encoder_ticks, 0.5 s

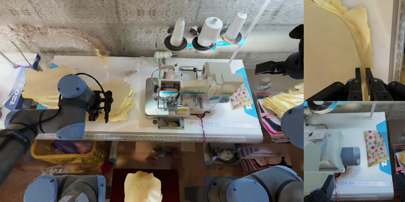R joints -72 -55 -111 -78 82 16, 374 -407 386, 46 0 -89, -1 -100 0, 87. L joints -88 -70 -139 -52 90 91, 345 228 104, 17 0 -99, -99 1 -17, 10. Camera 12 -15 866, 45 0 -89, 2 -100 1
1231,1427,781,1165,2981,2228,87,1044,1255,470,1459,3067,3087,10

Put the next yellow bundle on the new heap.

1231,1427,781,1165,2981,2228,88,1049,1259,555,1372,3066,3092,0
